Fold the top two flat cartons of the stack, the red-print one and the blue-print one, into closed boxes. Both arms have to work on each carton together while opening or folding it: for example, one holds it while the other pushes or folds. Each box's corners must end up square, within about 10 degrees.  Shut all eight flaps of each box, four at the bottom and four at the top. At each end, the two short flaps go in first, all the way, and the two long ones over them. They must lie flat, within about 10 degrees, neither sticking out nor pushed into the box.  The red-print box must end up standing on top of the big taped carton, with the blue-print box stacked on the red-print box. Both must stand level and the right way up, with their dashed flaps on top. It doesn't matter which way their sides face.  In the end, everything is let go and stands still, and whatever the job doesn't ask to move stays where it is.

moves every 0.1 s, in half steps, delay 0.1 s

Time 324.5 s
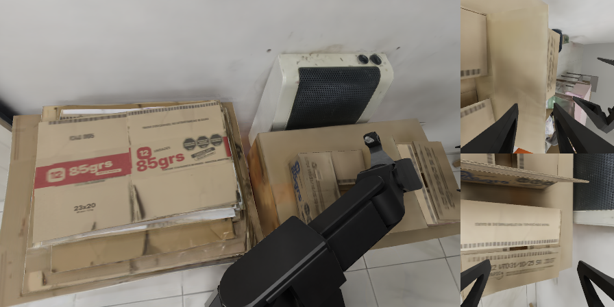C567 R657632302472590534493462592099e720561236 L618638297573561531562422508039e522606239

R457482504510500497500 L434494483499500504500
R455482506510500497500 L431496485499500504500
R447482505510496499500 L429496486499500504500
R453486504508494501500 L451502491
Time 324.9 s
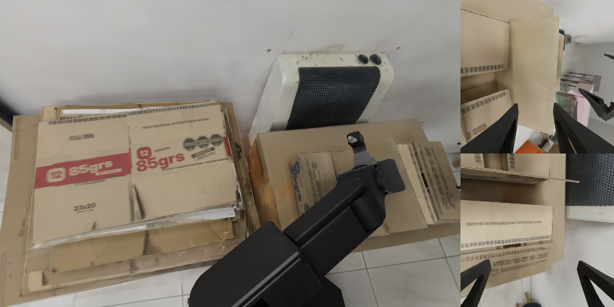C567 R654630303478588542493456590099e719561236 L606636295572563531564423508039e512605236

R461488505506496501500 L463500489499500504500
R469488508506500499500 L467500488
R463488507506498501500 L465496489
R461488505506496503500 L458502496
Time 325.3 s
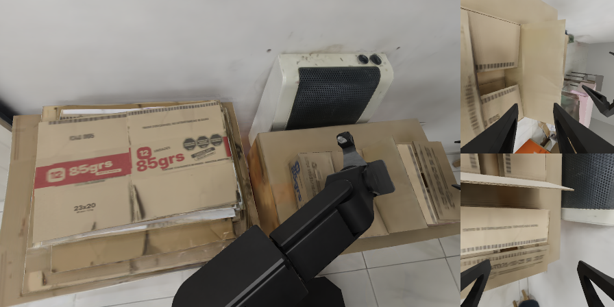C567 R651629304480587545493453588099e718562238 L600635294571564530565424508039e506603234

R467490506506496503500 L466502495499498504500
R473490504 L477502493e478488495
R473490504504498501500 L481500491
R471490506 L472500496
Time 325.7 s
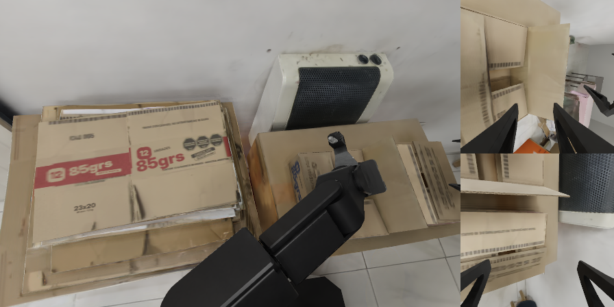C567 R649628304481586546492452587099e718563239 L596635293570564531565425510039e503602233

R467490506504496503500 L472502496
R471492504 L478502495
R475492505 L487502494
R479494505 L493502495
